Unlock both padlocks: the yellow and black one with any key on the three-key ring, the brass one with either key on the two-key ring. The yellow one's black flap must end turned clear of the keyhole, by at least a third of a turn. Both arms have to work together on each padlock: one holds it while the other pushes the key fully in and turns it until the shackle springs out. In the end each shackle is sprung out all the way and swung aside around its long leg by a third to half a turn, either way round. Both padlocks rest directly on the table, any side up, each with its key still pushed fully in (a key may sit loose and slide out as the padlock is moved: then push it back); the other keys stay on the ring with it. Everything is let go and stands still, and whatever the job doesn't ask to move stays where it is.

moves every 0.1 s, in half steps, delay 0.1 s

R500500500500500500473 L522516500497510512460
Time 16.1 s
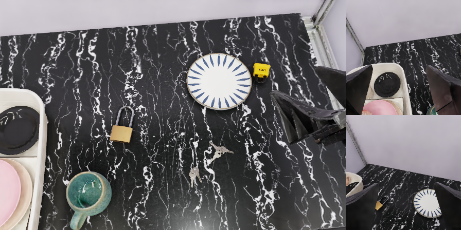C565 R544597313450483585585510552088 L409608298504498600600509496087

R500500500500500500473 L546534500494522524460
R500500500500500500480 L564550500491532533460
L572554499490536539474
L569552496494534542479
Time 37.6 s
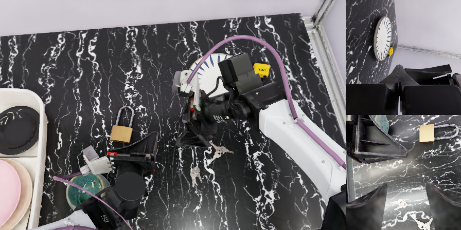C565 R498670320414550496509522597061 L485675321507522597502402522000

L500504500
L500504498
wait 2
R500498502 L502498496501508516521
R502498502 L507492495501518528521
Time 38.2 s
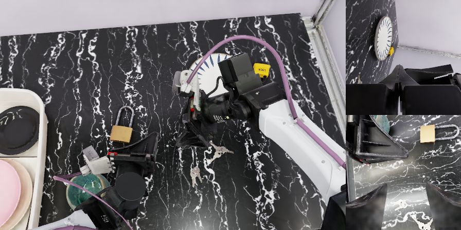C565 R498669320413550496509523597061 L485676320508522597503403522002

R502496504 L511488491502526540519
R502496504 L513480489502530544500
R502494504 L513478491504532549500
R504496504 L513482491503534551500
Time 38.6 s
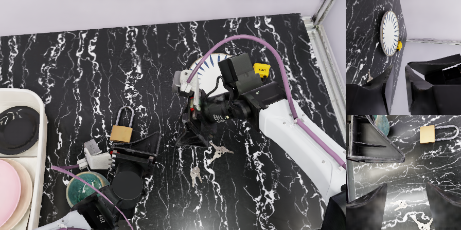C565 R498669320413550496509522597061 L486674319515524596521404521020

R504496504 L515486489503534553500
R504498502 L513488487501534554500
R504500502 L515488487501534554500
R506502501 L513488487501534552500
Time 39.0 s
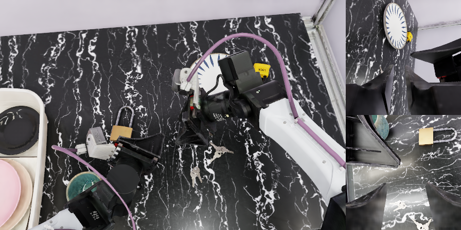C565 R498668321413549497508521597061 L488672318523528593545412515020

R506502501 L511490487503534553500
R506502501 L509492487501534554500
R506500501 L509490487501534554500
R506502501 L507486487503534553500
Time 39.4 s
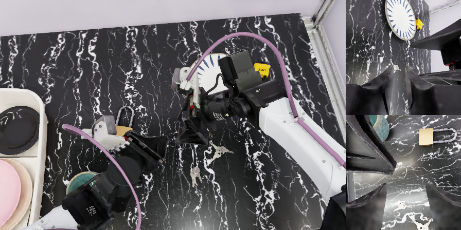C565 R498668321413549496508522597061 L490670316531534589567426505020

R508502501 L505486486503534553500
R508502503 L505490486503534553500
R508502503 L505488486501534552500
R510502503 L505488486501534552500
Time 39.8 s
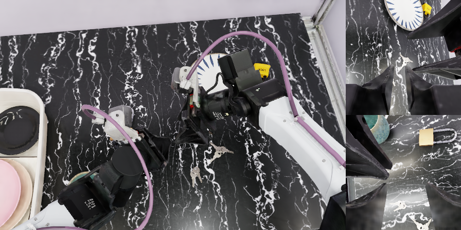C565 R497667321413549496508522597061 L492668315536541584582444492020

R510502503 L505492484501534552500
R510502503 L505498484501534554500
R512500505 L505504484501534556500
R512502505 L507508485499534556500
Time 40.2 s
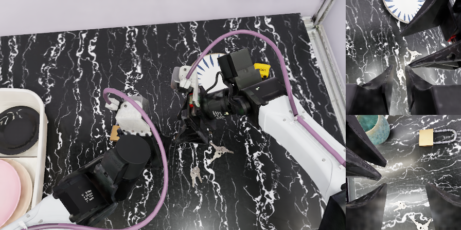C565 R497667321413549496508522597061 L492663314538547580591463479020

R512502505 L510512481499536556500
R510500505 L510510479499536556500
R508500505 L510508479499536556500
R508500505 L510506481499536556500
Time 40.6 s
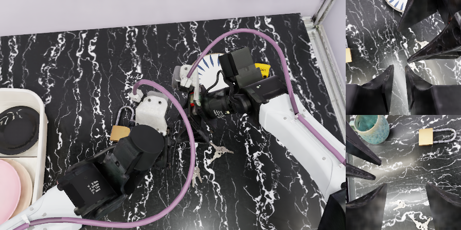C565 R498667322413550496508522597061 L494661313537556574592486464020

R510500505 L508506481499534556500
R510500505 L506508480499534556500
R509500507500500498500 L504508480499534556500
R510500505 L502508482499534556500
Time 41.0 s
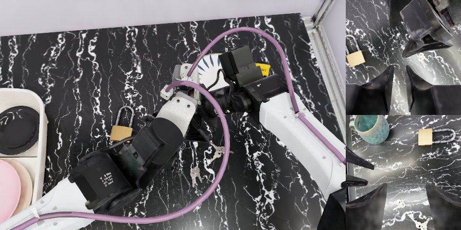C565 R498666322413550496508522597061 L496659311535564568586508449020

R510500505 L501506484501532556500
R510500505 L499506484501532556500
R510500505 L499512484503536555500
R510500505 L497518486501538550500
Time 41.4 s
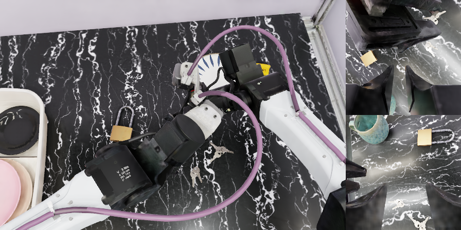C565 R498666323413550496507521597061 L499658309530572563572526435020

R510502505 L497528488502544544500
R510500505 L501534488500548538500
R510500505 L509538487499552532500
R508500505 L516544483497556530500
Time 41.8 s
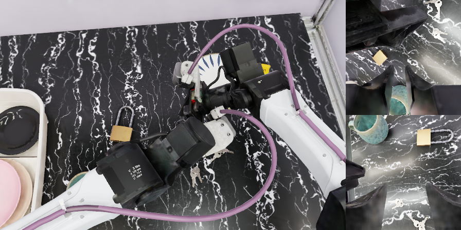C565 R499665323413550496507521597061 L498660308528577558551539423020

R508500505 L518552482495556530500
R508500505 L518562480493558530500
R510500505 L518564480493558530500
R510500505 L518564478493558530500
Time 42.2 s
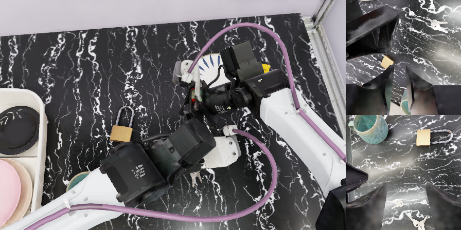C565 R499665323414550496507521597061 L500663307532581550526543414020

R510500505 L518562480493558528500
R510500505 L518562478491558527500
R510500505 L514564475491560527500
R510500503 L513564473491560529500
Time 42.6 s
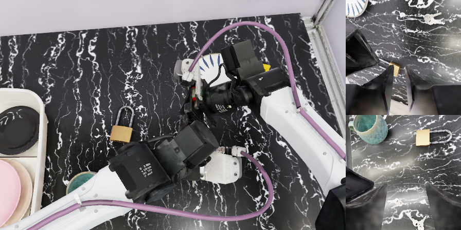C565 R499665324413550496507521597061 L502668306534585541498544410020

R510500503 L513562473491560529500
R510500503 L511562473491558529500
R508500505498498500500 L513562473489558529500
R508500505 L515556471491560527500
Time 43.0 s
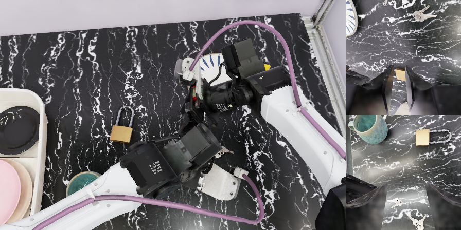C565 R499664324414550496507521597061 L503674304532590530469540414020

R510500505 L517548471491560527500
R510502503 L519542474492560525500
R510500503 L519540474492560523500
R510498503 L517544473492560525500
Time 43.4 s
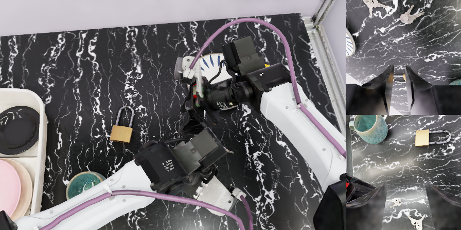C565 R499664325413550495506521598061 L505680302527594520443533425020

R510500503 L513546471489558527500
R510500503 L513546471489558527500
R510500503 L511546471489558527500
R508500503 L507546469489560527500
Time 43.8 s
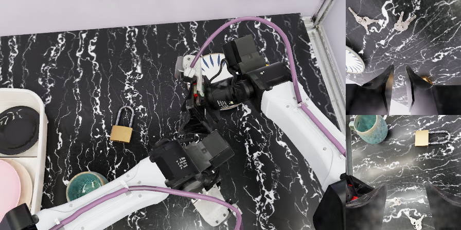C565 R500663325413550495506521598061 L508685301521597512422524442020

R508500503 L507546469489560527500
R508500503 L507546469489560527500
R510500503 L505548468489558529500
R510500505 L505550468489558529500
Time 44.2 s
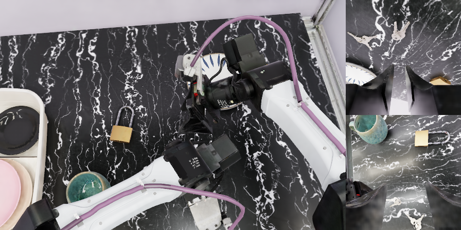C565 R500663325413550494506521598061 L510690299513599506408515465020

R508500505 L499554470490546525500
R506500503 L494554473490534521500
R504500500 L490550479492524517500
R506500499 L488546483495516516500
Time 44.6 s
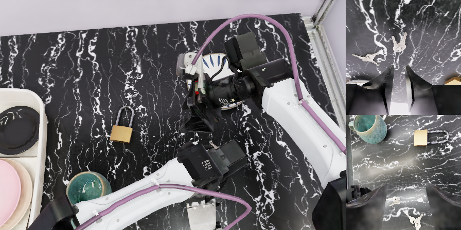C565 R500663326413550495506522597061 L512695297506600502401507484020

R504500500 L488544483495512514500
R506502501 L488546483495510514500
R504500500 L488548483495510514500
L486552483495508514500
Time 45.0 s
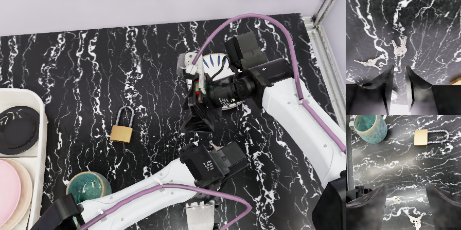C565 R501663326414550494506522597061 L513697297505600501401505490020

L484552480495508514500
L484544482495506514500
L486538483495504512500
L485532485495504512500
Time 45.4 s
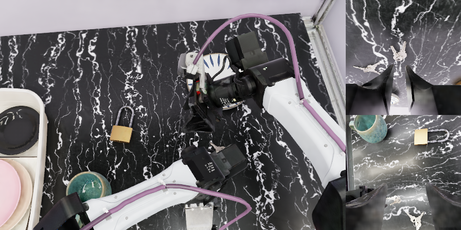C565 R501663326414550494506522597061 L513700297504600501400504493020

L485530485497502512500
L485528485497502512500
L485528485497502510500
L485526485495502510500
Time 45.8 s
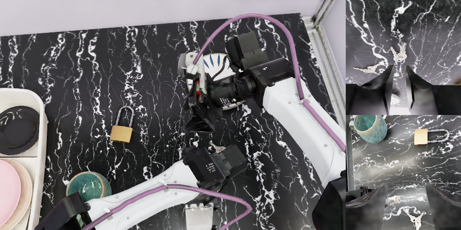C565 R501663326414550494506522597061 L513701296503600501400503493020

L487520491497500508500
L492508497
L494500499
L496498498
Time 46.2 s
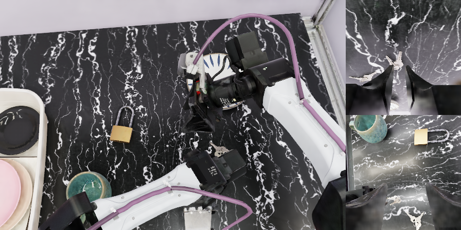C565 R501663326414550494506522597061 L511704295499600499400499494020

L498496498
L498496498
L498496498
L498496500
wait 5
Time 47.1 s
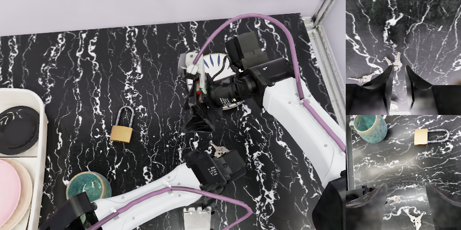C565 R501663326414550494506522597061 L511705295498600499400498494020

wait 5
L502502502
L500508504
L500514504
L499518506
L501522508
L503522510500500496500
L503524510
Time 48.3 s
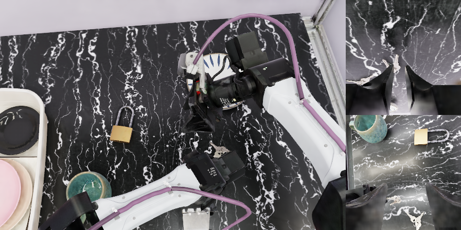C565 R501663326414550494506522597061 L510706294497600499400497494020

L505526511
L507526509
L505528507
L502532504
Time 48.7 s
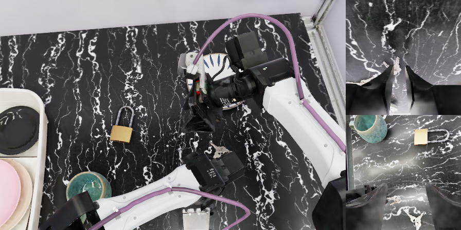C565 R501663326414550494506522597061 L510707294498600499400498494020

L500534502
L502532500
L502532500
L500532500
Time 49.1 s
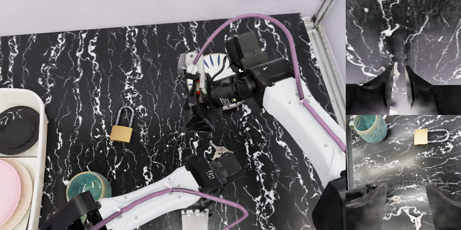C565 R501663326414550494506522597061 L510710294498600499400498494020

L500532498500502498500
L500530498
L500500500500500500500
hold
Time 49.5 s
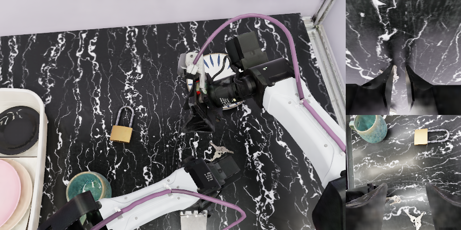C565 R501663326414550494506522597061 L509711294499600500400499494020

hold
hold
L502494502
L506488505
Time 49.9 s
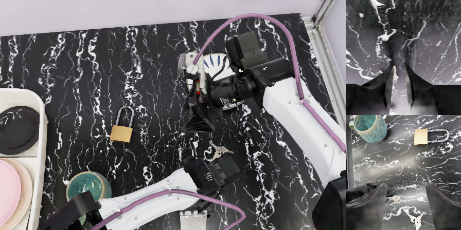C565 R501663326414550494506522597061 L509711293498600499400498494020

L511490515
L510494521
L506504519
L501514514
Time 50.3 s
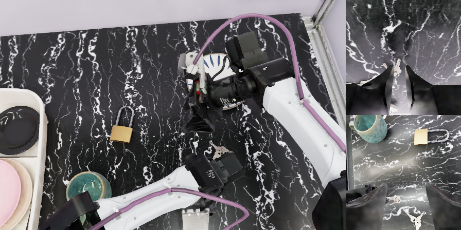C565 R501663326414550494506522597061 L510708294499600500400499494020

L497520510
L499522512
L499524510
L499526510
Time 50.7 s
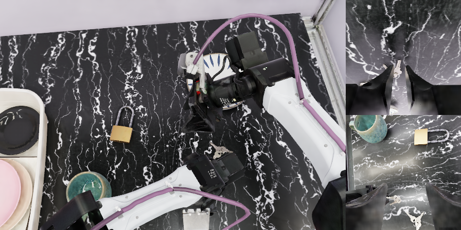C565 R501663326414550494506522597061 L510709294498600499400498494020

L497528508
L497526508
L497526508
L499522508
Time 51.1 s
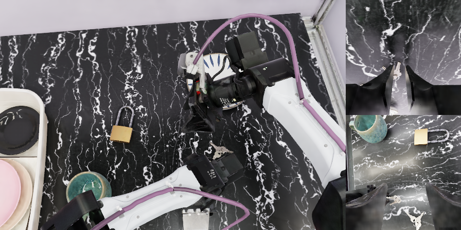C565 R501663326414550494506522597061 L510710294497600499400497494020

L499520510
L499520510
L499520510
L497518508
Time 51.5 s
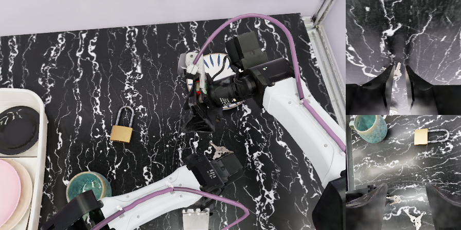C565 R501663326414550494506522597061 L510710295498600499400498495020

L498514504
L498510502
L496510500
L496510500
L496510500500498500479
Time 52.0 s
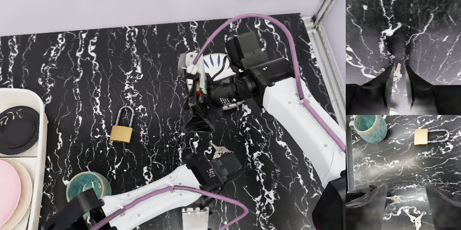C565 R501663326414550494506522597061 L510711295498600500400498495020

L494510499500498500479
L494510499500498502487
L494510495
L494510495
